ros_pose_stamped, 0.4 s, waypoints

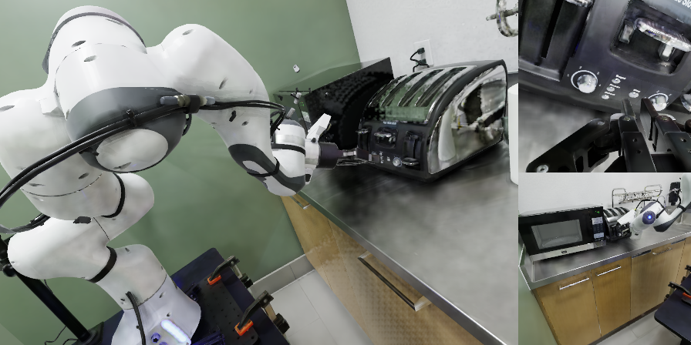R 664 -117 321, 78 -43 -46, -25 -88 41, 14. Camera 129 -585 658, 36 87 -34, 79 -48 -38
pose: {position: {x: 0.6645, y: -0.1175, z: 0.3215}, orientation: {x: 0.853, y: -0.011, z: 0.460, w: 0.247}}
gripper: {position: 0.0137}

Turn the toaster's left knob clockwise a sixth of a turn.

pose: {position: {x: 0.6630, y: -0.0821, z: 0.3126}, orientation: {x: 0.830, y: 0.078, z: 0.406, w: 0.373}}
gripper: {position: 0.0236}
